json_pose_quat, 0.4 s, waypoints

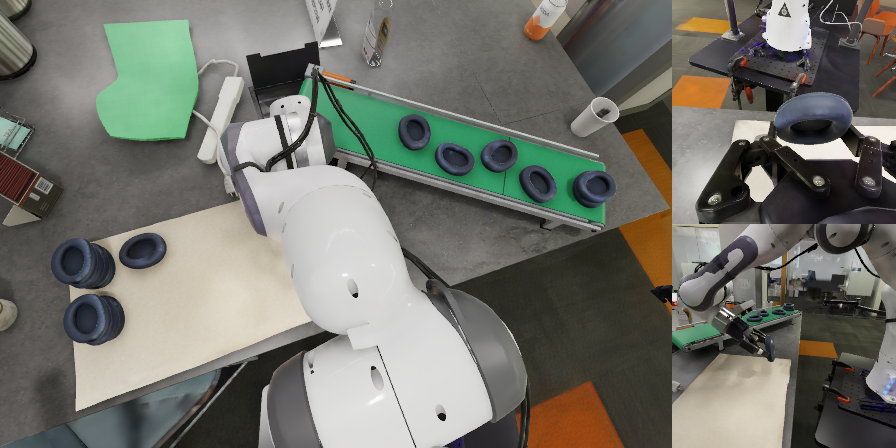R 422 152 106, -82 -24 -52, -32 95 7, 77. Camera 291 202 818, 32 -9 -94, -1 -100 9
{"arm": {"position": [0.422, 0.152, 0.106], "rotation": [0.488, 0.159, -0.857, 0.048], "gripper": 0.077}}

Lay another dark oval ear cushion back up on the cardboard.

{"arm": {"position": [0.424, 0.151, 0.043], "rotation": [0.544, 0.139, -0.822, 0.094], "gripper": 0.038}}
